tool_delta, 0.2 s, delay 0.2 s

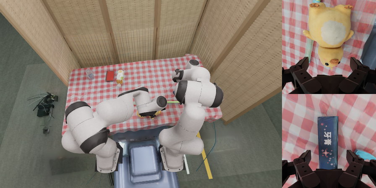R 357 1156 697, 0 100 0, 48 0 -88, 72. L 29 1086 451, -22 94 25, 28 30 -91, 85. Camera 1245, -2 88 48, 100 2 0

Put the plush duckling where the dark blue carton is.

R501499501500500500501 L509503522501502500499
